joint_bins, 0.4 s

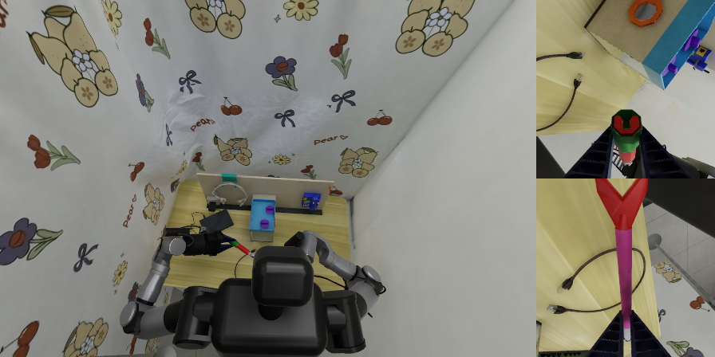R joints -33 -39 38 -129 -67 90 92, 197 -16 142, -19 39 -90, -90 29 32, 9. L joints 2 52 4 -116 100 66 34, 315 162 198, 29 -77 -57, 60 -32 74, 26. Camera -82 22 1413, 52 -1 -85, 2 -100 2

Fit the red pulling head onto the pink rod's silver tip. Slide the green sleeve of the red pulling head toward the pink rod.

128 122 107 132 88 123 167 0 128 128 128 128 128 128 128 0
